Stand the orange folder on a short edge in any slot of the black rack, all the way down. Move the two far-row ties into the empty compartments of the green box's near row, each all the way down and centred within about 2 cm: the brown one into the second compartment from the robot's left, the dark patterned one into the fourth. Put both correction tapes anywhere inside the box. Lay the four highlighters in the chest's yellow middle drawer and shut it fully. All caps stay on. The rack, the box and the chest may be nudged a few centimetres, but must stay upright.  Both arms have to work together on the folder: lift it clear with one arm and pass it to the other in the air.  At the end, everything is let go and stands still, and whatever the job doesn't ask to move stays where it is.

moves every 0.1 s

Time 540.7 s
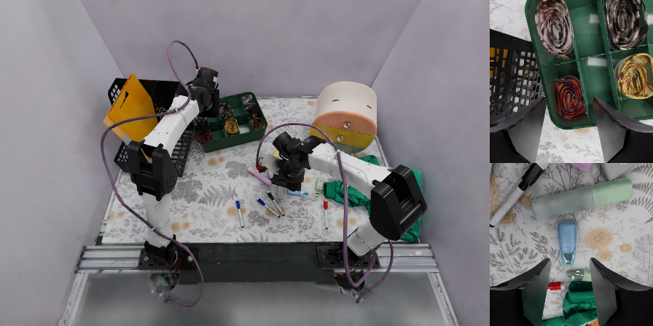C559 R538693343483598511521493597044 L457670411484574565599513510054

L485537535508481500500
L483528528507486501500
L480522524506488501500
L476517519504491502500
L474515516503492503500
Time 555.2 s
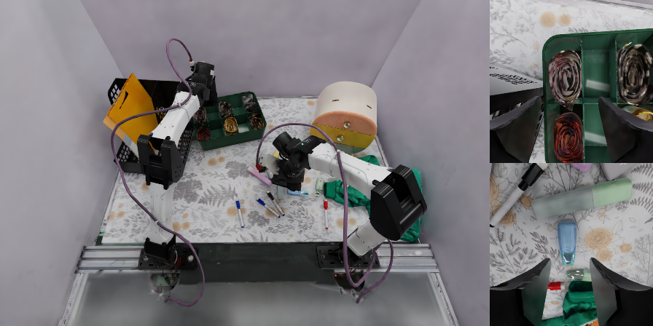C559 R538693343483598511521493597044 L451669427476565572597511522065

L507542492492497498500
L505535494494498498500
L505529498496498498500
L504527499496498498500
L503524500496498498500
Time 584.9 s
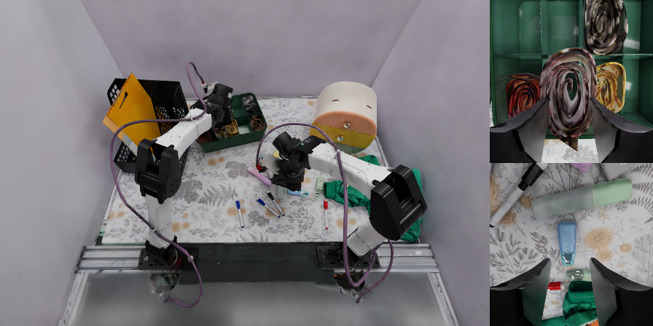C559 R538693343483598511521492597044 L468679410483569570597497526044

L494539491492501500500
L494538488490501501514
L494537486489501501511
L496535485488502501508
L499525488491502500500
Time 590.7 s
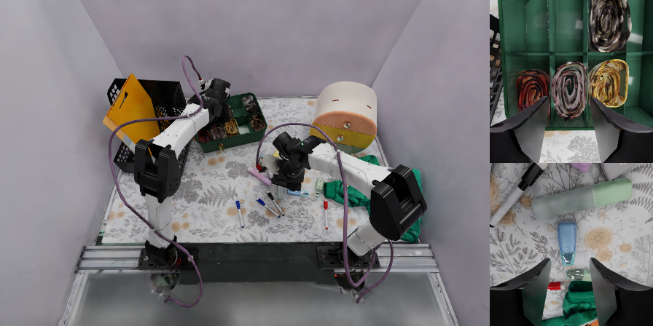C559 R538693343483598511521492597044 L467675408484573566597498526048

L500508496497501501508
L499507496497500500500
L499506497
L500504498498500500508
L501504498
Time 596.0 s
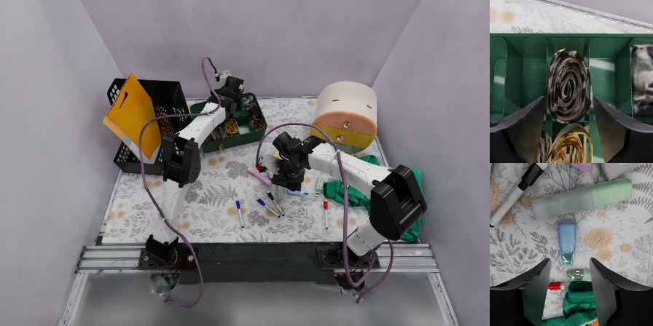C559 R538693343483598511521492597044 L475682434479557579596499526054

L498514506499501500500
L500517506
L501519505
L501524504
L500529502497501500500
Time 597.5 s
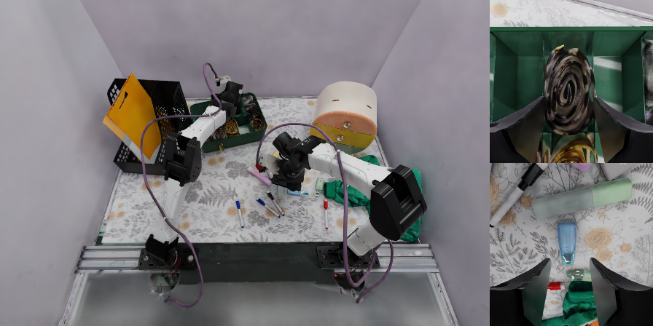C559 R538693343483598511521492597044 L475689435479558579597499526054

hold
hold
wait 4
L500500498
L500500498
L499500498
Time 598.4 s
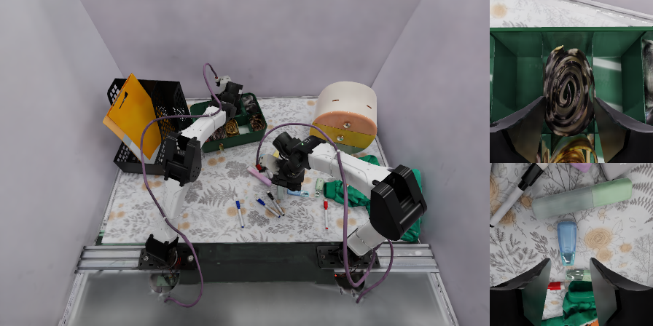C559 R538693343483598511521492597044 L475689435480558579597499525054

L499499498
L500501498499500501492
L500502498499500501492
L501502499499500501494
L502503499
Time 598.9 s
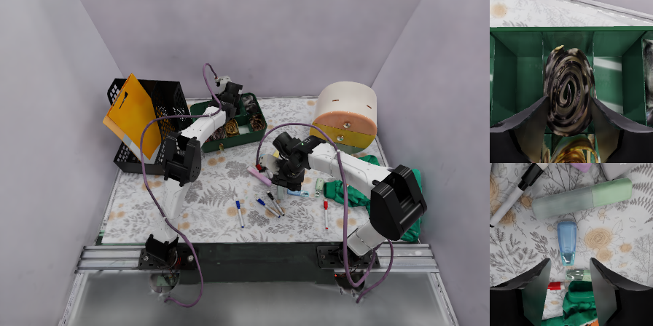C559 R538693343483598511521492597044 L475689435480558579597499525048

L502503499
L502503499
L502504499
L503505500
L502507499
L502509499
L502509499
L502508499
L502507499
L502507499
L502507499
L502506499
L503506499
L502506499
L502506499
L501505499
L501505499
L501505499
L500505500
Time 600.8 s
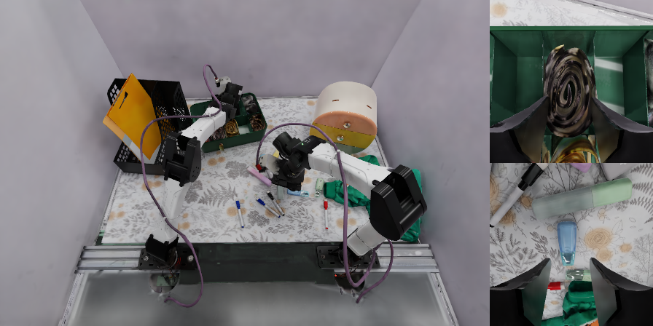C559 R538693343483598511521492597044 L474690436479558579597499526047

L500505500
L500505500
L500505500
L500505500
L500505500
L500504499
L500504499
L499504499
L499504499
L499504499
L500504499
L500503499
L500504499
L499507499
L499509499
L500509499
L500509499
L500506498
L499504498
L499504498498500500495
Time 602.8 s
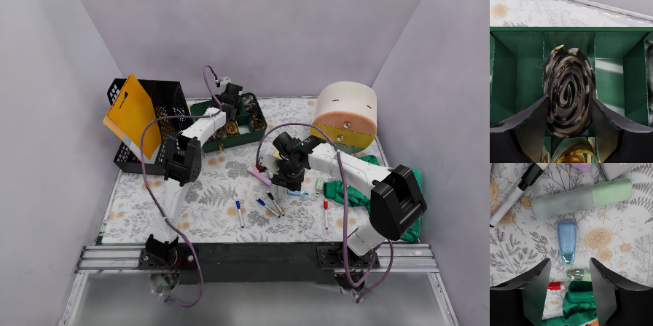C559 R538693343483598511521492597044 L474690436479557580596499526047

L499504498498500500495
L500504498498500500495
L500503498498500500492
L500503498498500500495
L500502498498500500495
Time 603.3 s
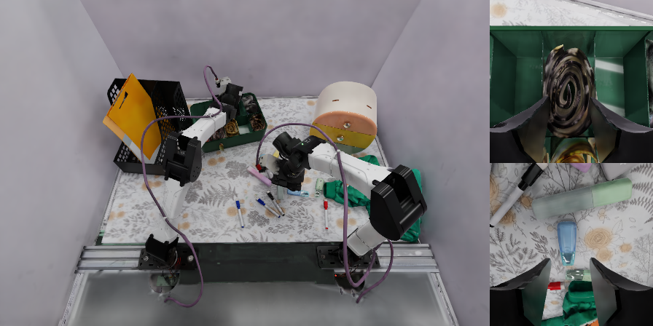C559 R538693343483598511521492597044 L474691436479557579597499526045

L500502498498500500506
L500502498
L500502498
L500502498
L500502498
L500502498
L500502498
L500502498
L500502498
L500502498
L500502498
L500502498
L500502498
L500499497
L500496497497501500500
L500493497496501500500
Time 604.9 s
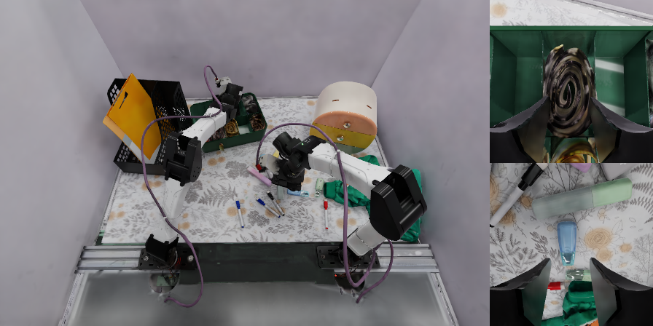C559 R538693343483598511521492597044 L474691436479557579596500526045

L500489497496501500500
L501484497497501500500
L501478497
L500470497
L500462498
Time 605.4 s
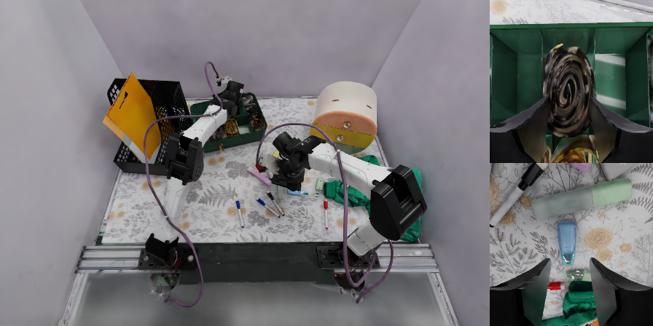C559 R538693343483598511521492597044 L475691435478562576597503525045

L500453499504500499500
L500444500508500499500
L499433500511500499500
L498423500513499499500
L498413500514499499500
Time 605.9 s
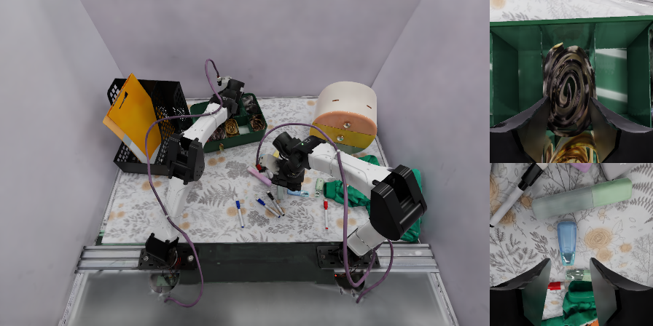C559 R538693343483598511521492597044 L475690434478565573597505524045

L499404501517499498500
L500405503518499498500
L500413504518499498500
L499416505518499497500
L499417505518499497500
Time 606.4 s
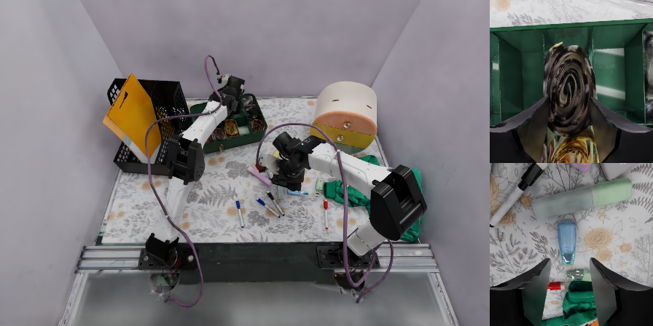C559 R538693343483598511521492597044 L475687433478565573597506524045

L499417506518498497500
L499417506518498497500
L499420505518498497500
L498431504515499496500
L496448503512499497500
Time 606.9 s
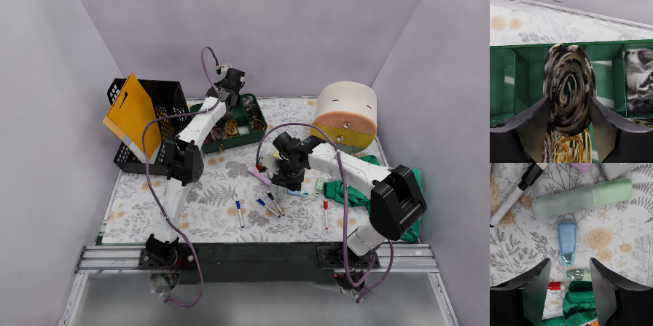C559 R538693343483598511521492597044 L476675433478559578597504524045

L497468504508499497500
L499488504504499498500
L500503503
L501508502
L501508502
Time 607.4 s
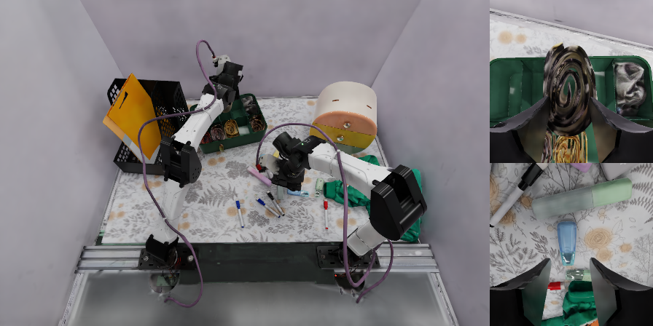C559 R538693343483598511521492597044 L475665434479553582597500525045

L501508502
L501509501
L501511501
L500511501
L501511501
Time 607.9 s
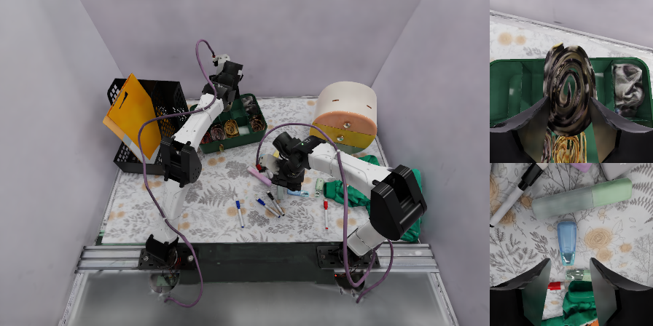C559 R538693343483598511521492597044 L475664434479552583597499525045

L500510500
L500506500
hold
hold
hold
L503498492499498501500
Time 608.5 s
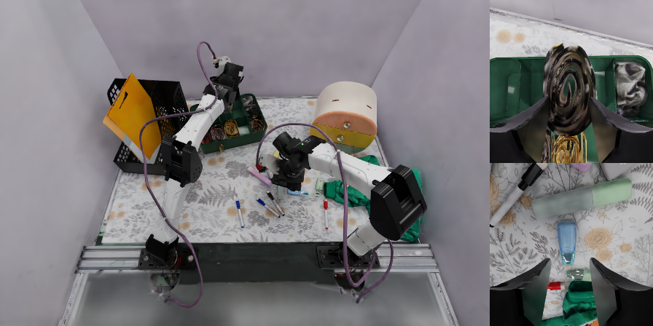C559 R538693343483598511521492597044 L476666435479553582597500525045

L507495485498496501500
L515490478499496501500
L521485473501496501500
L529488468
L530489464
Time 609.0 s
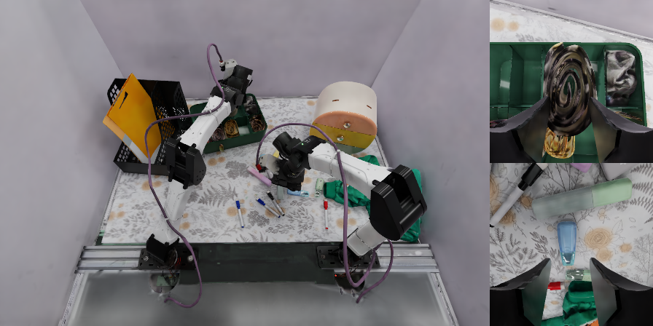C559 R538693343483598511521492597044 L483667429478555581596500527045

L526488461501498501500
L522485461503497500500
L516483465504497499500
L513484471504497499500
L511487478504497499500
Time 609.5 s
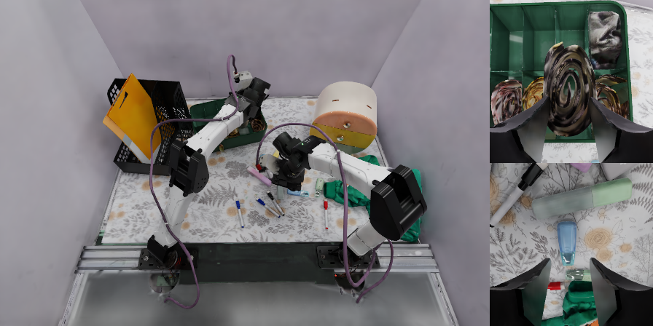C559 R538693343483598511521492597044 L494670416479557579597501525045

L509492481504498500500
L503492485503498501500
L498488489504498501500
L496479495505497500500
L495478496505497500500
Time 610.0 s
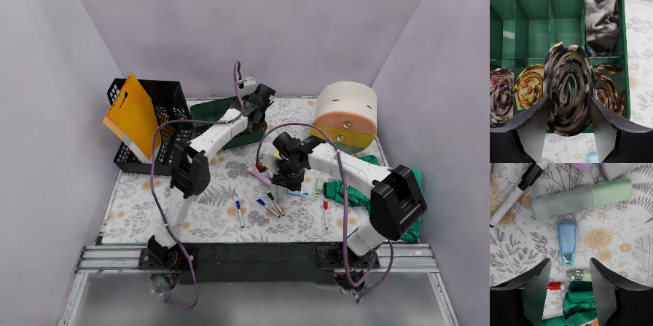C559 R538693343483598511521492597044 L497673413479558579597502525045

L495478495505498500500
L495478495505498500500
L495480496504498500500
L497484497503499500500
L500494499
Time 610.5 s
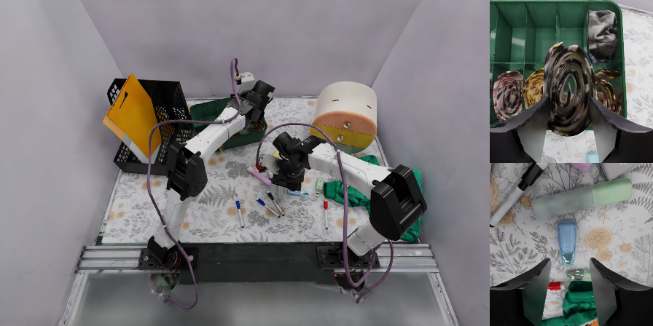C559 R538693343483598511521492597044 L495666412477554581596500527045

L501504500
L501507500
L501507500
L501507500
L501506500
L501506500
L501506500
L501506500
L501506500
L501513498496501499500
L501519496493502498500
L501523496492501498500
L500524496492501498500
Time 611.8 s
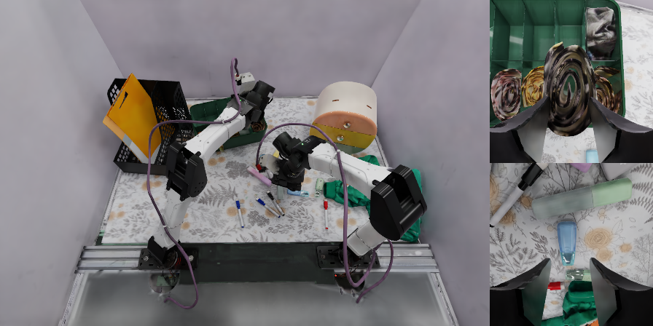C559 R538693343483598511521492597044 L496667412479555580596499526045

L500522496493501499500
L499519498494501500500
L498516498495501500500
L498514499495500500500
L498514499495500500500
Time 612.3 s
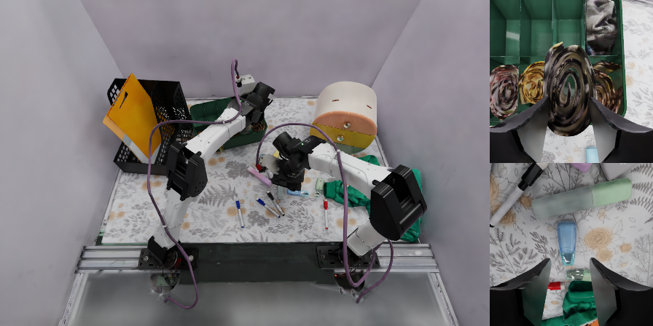C559 R538693343483598511521492597044 L496669411479557579597499526045

L498513499496500500500
L498510500497500500500
L498504501
L497501501
L498500501
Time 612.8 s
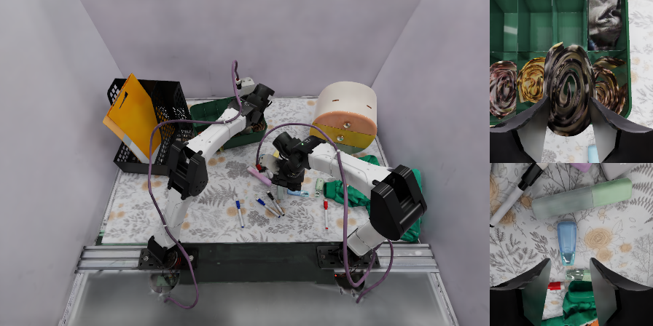C559 R538693343483598511521492597044 L496673411479560577597500526045

hold
hold
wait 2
L500504500497500500500
L499509499494501500500
L499510501493501499500
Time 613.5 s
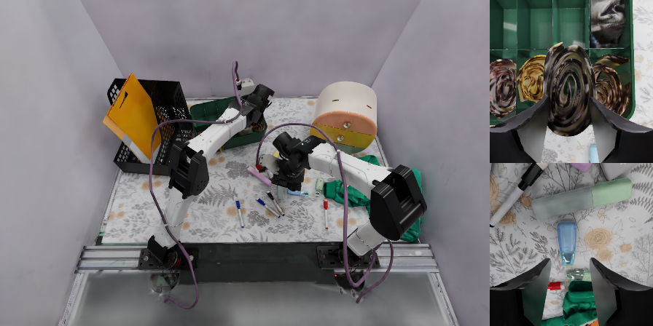C559 R538693343483598511521492597044 L496675410479563575597502526045

L499508504493500498500
L500504507496500497500
L500503508497499496500
L500508506498500497500
L502509506500500496500
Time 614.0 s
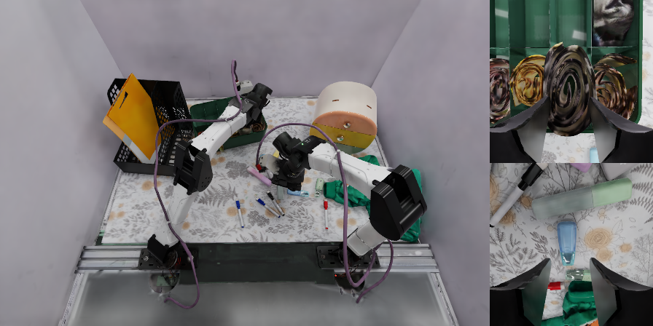C559 R538693343483598511521492597044 L495679413480568571597501526045

L502511505501500497500
L503512505501500497500
L502513504
L502511505503500497500
L501514503502500499500
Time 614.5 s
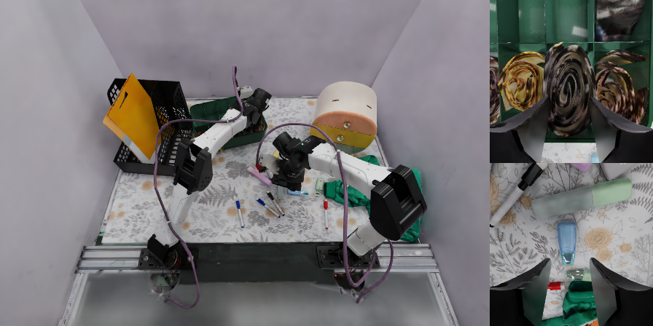C559 R538693343483598511521492597044 L495688413480570569597502526045

L500512501501500499500
L500500502503500499514
L500497502503500499511
L499494502502500499509
L499494501502500499507
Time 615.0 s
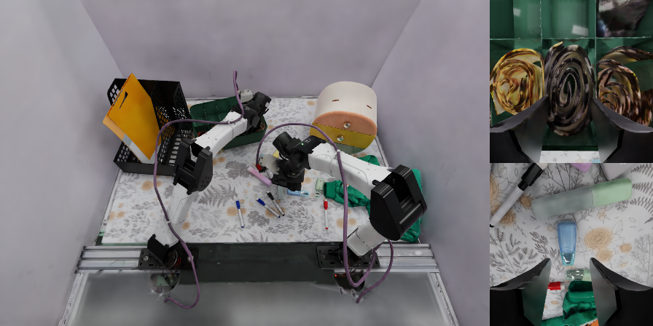C559 R538693343483598511521492597044 L496691413481570569597501526047

L499494501502500499507
L499494501502500499507
L499494501502500499507
L499495501501500500507
L499495501501500500507
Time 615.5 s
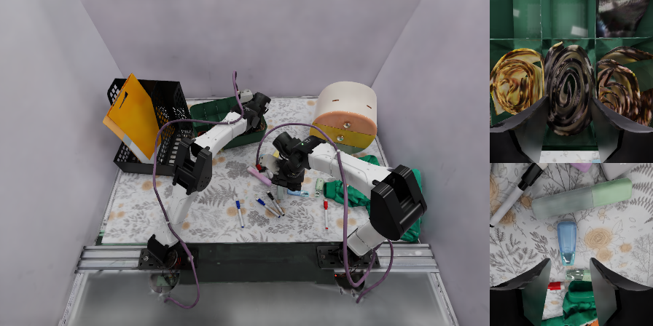C559 R538693343483598511521492597044 L496690413481569570597500526047

L499495501501500500507
L499495501501500500507
L499495501501500500507
L499495501501499500507
L499495501501499500507
L499495501501499500507
L499495501501500500507
L499495501501500500507
L499496501501500500507
L499496501501499500507
L499496501501499500507
L499496501501500500507
L499496501501500500496
L499496501
L499496501
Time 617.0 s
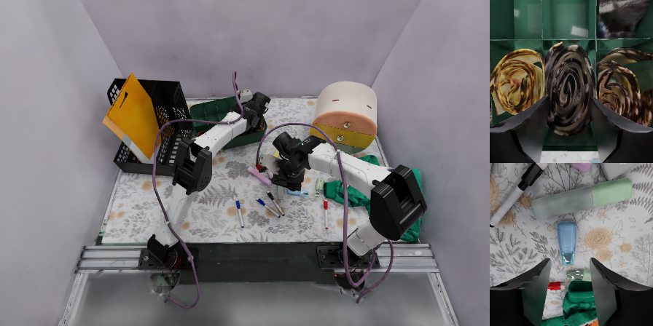C559 R538693343483598511521492597044 L495690413481569570597500526046

L500497500
hold
L502501499
L502503499
L502503499
L502499499
L502496499
L502496499
L502496499
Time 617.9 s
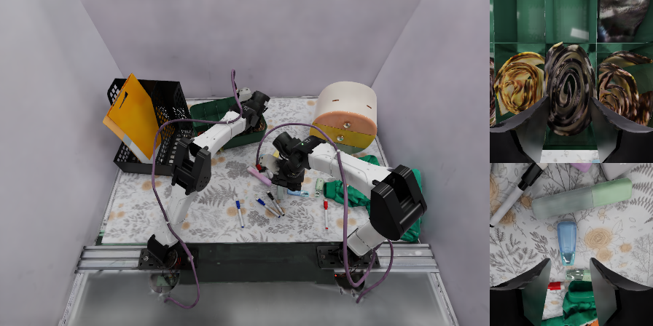C559 R538693343483598511521492597044 L495689413481568570596500527046

L502496499499500500512
L502496499499500500512
L502497499499500500509
L501504498
L500509496
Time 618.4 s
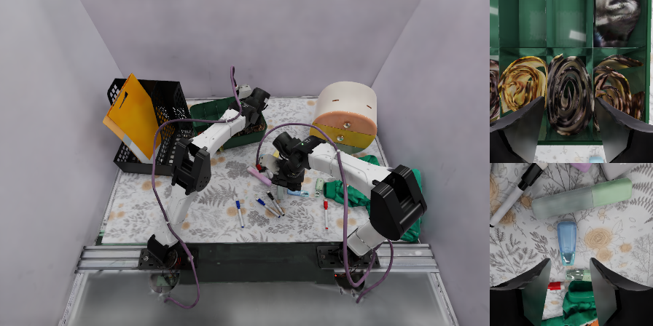C559 R538693343483598511521492597044 L495685414481568571596499527058

L501510497
L500504496497500501500
L498500494496500502500
L498491494496500502500
L499485494497500502500
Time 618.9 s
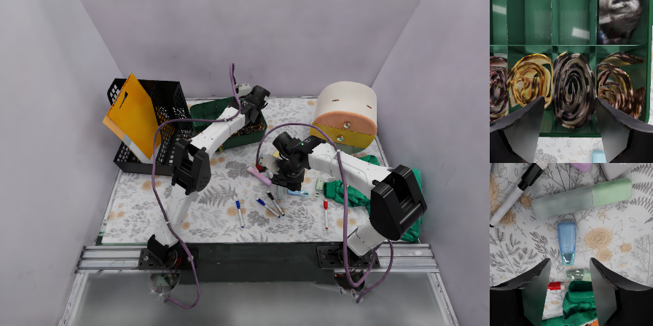C559 R538693343483598511521492597044 L494681413480568570596500527058

L501484497498500501500
L503487500499500500500
L503500500
L502511499497500502500
L500518498496500502500
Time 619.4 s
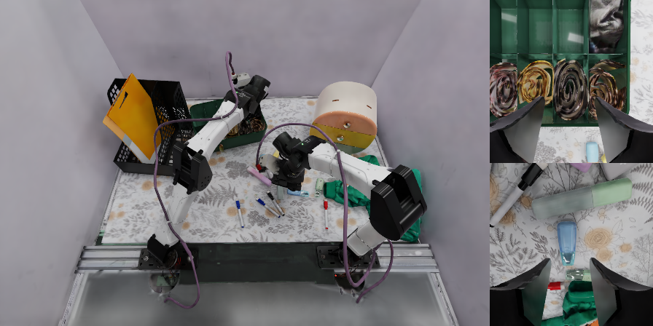C559 R538693343483598511521492597044 L494671413482567572596498527058

L501519498496500502500
L502518499497500502500
L502518499497500502500
L502517500497500501500
L501513500
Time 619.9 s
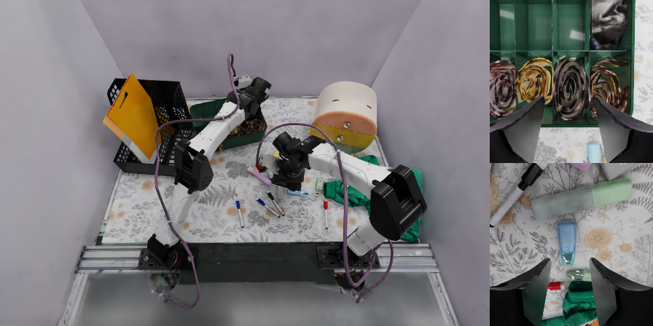C559 R538693343483598511521492597044 L495675413481568571596500527058

L500508500
L500503499
hold
hold
L500497500
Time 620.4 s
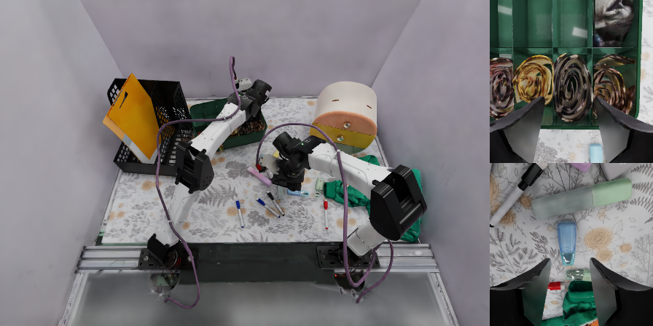C559 R538693343483598511521492597044 L495677412480569569596501527058

L500495501
L501495501
L501494501
L502494501
L501494501
L501494501
L503488493
L506482484
R500514503501502501500 L502476473498505500500
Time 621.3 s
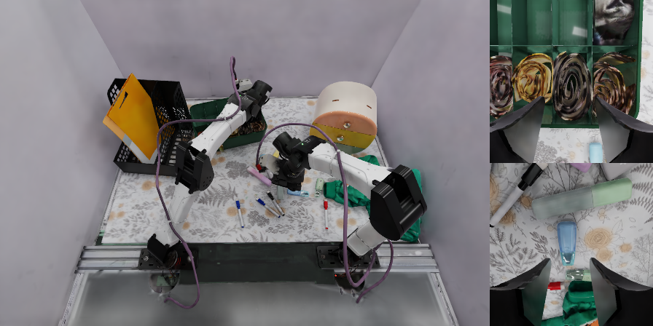C559 R538693343483598511521492597044 L495677411480570569596501527058

R499527506502505501500 L499471463495510500500
R501534503500505500500 L483466452491516500500
R503534501498505498500 L470465446489522499500
R502527502498504498500 L457470440489524499500
R502522502498503498500 L451472441491524498500
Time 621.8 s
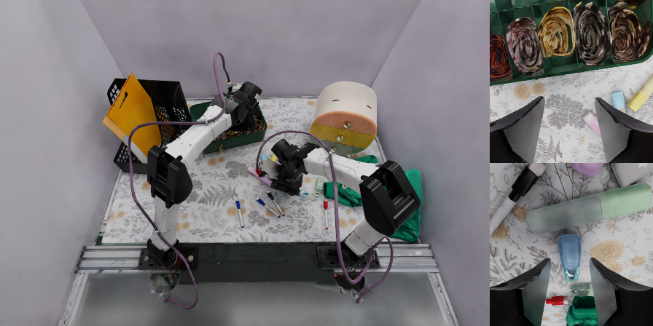C559 R538702343485598510523494597044 L489668393491577563599503511058

R502520501497503498500 L451478442494524497500
R503520500496503497500 L454483443497524497500
R504520499496502497500 L456488441500524496500
R504519498496502497500 L456489442504523496500
R503513499497502498500 L455489442509522496500
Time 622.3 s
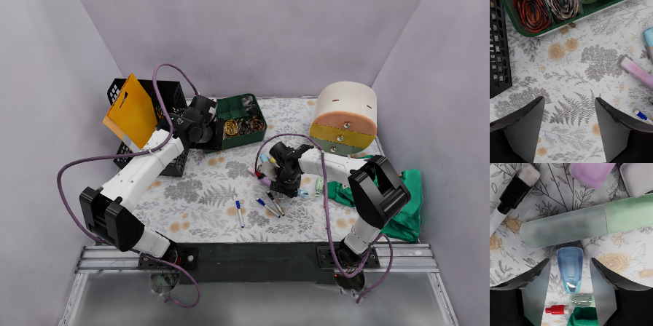C559 R539708343488599506524497597044 L465660365509580560599497488058

R503509499498502498500 L455488443514520496500
R503506499 L458490447518517497500
R502505499 L460492450521514499500
R502505499499501499460 L469496463519509500500
R502505499499501499460 L477500474515505502500
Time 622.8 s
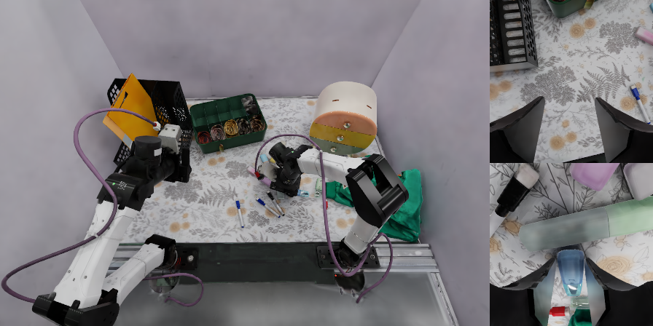C559 R539709343488599505525498597030 L446655342519562576598497478058

R502504500499501499468 L490502491508505502500
R502504500499501499474 L498506502502505502500
R502504500499501499474 L502506506500504502500
R502504500499500499474 L503505506500504501500
R502504500 L504505506500504501500
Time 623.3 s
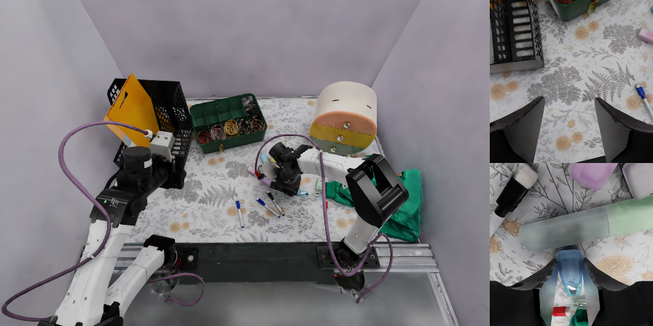C559 R539709343488599505526498597027 L443655340520558579597499477058

R502504500 L504505506499504501500
R502504500 L503504506499503501500
R502504500 L502503504
R502504500 L500501502
R502504500
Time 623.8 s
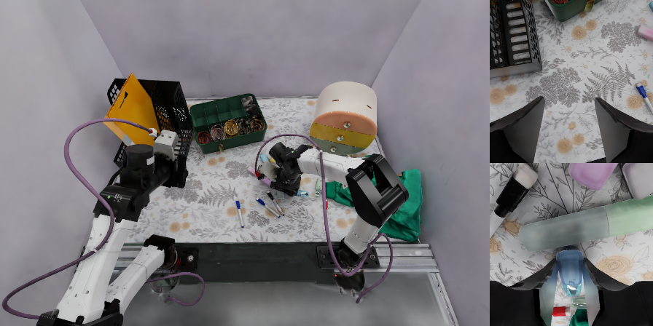C559 R539709343488599505526498597027 L445656341522559578596500473058

R502504500
R502504500
R502504500
R501491501504501502490
R500478503508501505490
R497470509511503507490
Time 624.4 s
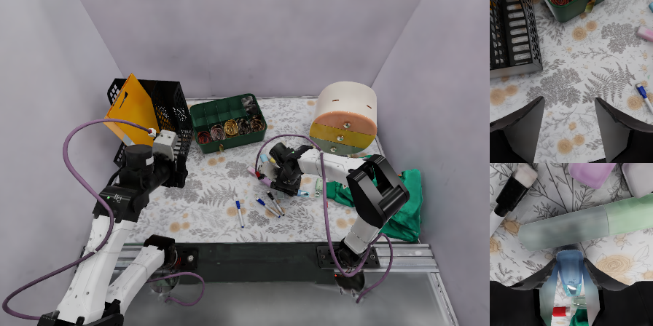C559 R539708343488599507526497596027 L444656341522559578596500473058

R494463516514504508490
R487461524515506509490
R484463529514507508490
R478460537516508509490
R474456544518509510490
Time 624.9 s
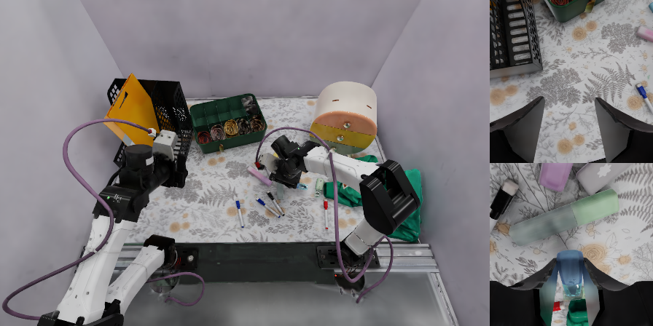C559 R537701348484597519532488594027 L444656341522559578596500473058

R469451554520512512490
R465448561521514514490
R460444571523516516490
R458442576524517518490
R456440579524518520490
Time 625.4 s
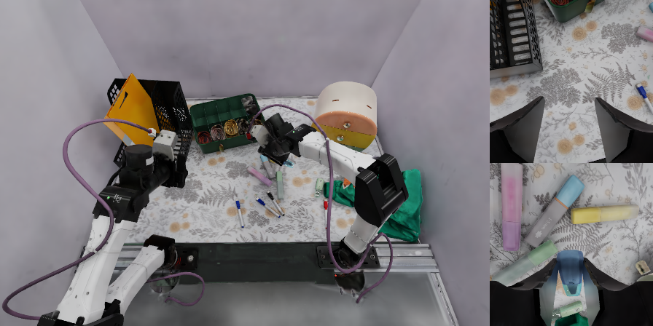C559 R523685372475586544551473582027 L444656341522559578596500473058

R455438581525518522490
R454437582525518525490
R454437583526519527490
R453438585527519529490
R453439586527519532490
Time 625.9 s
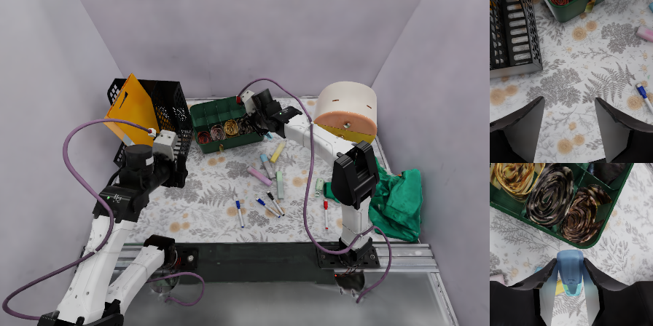C559 R507672401469565569573470561027 L444656341522559578596500473058

R452445587528518534490
R453450587528517537490
R458458581527515536490
R461463575525514536490
R469469560523510531490
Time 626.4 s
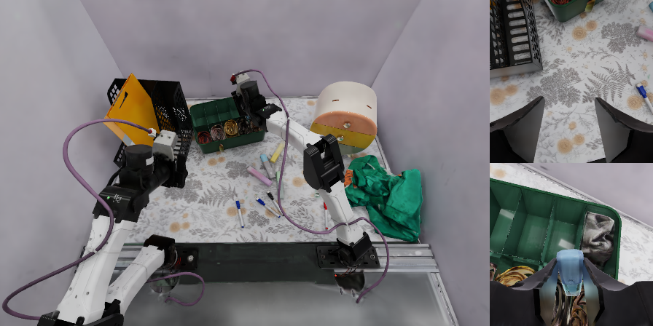C559 R490673430467538587590487541027 L444656341522559578596500473058

R474471548522507527490
R484480529518504520490
R490486516514503515490
R494499508511502510490
R496510505509501508490
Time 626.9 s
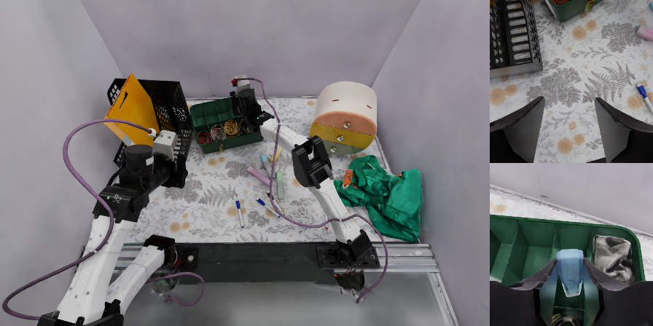C559 R486681439467524591594497535027 L444656341522559578596500473058

R497515503506501505490
R497517501504500503490
R497502502505500503514
R497486503506500504510
R497483502506500504509
